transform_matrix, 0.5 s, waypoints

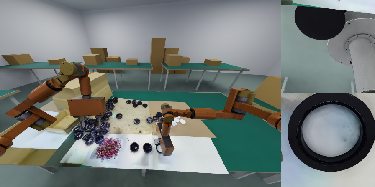R 618 -141 49, 0 -1 -100, 100 9 0, 57. L 632 262 265, -35 0 -94, 3 -100 -1, 76. Base. Camera 366 1 635, 84 -1 -54, -1 -100 0
right matrix: -0.092 0.996 -0.004 0.618 0.996 0.092 -0.013 -0.141 -0.012 -0.005 -1.000 0.049; gripper: 0.057
left matrix: 0.936 0.030 -0.350 0.632 0.032 -0.999 0.001 0.262 -0.350 -0.013 -0.937 0.265; gripper: 0.076
base: 0.000 0.000 0.000

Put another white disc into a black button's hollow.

right matrix: -0.094 0.996 -0.003 0.617 0.996 0.094 0.001 -0.128 0.001 -0.003 -1.000 0.084
left matrix: 0.937 0.030 -0.349 0.632 0.033 -0.999 0.002 0.262 -0.349 -0.014 -0.937 0.265
base: 0.000 0.000 0.001
